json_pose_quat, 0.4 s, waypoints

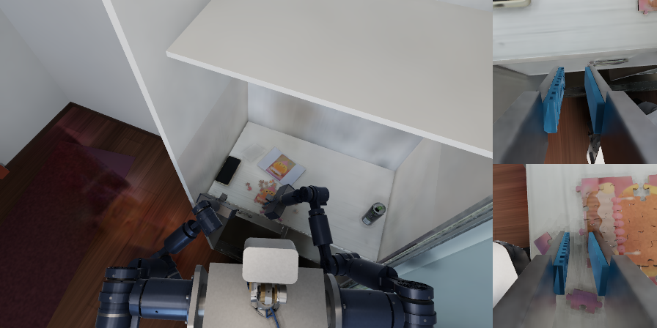R 469 -16 19, 18 47 -86, 89 -45 -6, 16. L 445 169 70, 43 -21 -88, -43 -90 1, 17. Camera -83 37 1326, 51 3 -86, 5 -100 -1
{"right": {"position": [0.469, -0.016, 0.019], "rotation": [0.160, -0.826, -0.500, -0.206], "gripper": 0.016}, "left": {"position": [0.445, 0.169, 0.070], "rotation": [0.057, 0.945, -0.213, 0.241], "gripper": 0.017}}

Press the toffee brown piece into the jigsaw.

{"right": {"position": [0.467, -0.029, 0.033], "rotation": [0.157, -0.824, -0.505, -0.202]}, "left": {"position": [0.445, 0.170, 0.070], "gripper": 0.016}}
